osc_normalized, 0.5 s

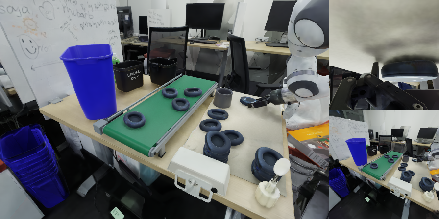R 598 -359 11, 78 8 -62, -11 99 0, 89. Camera 180 481 465, 72 -45 -53, -53 -85 0

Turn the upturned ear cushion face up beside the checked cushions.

[0.000, 0.003, 0.001, 0.000, 0.000, 0.000, -0.92]
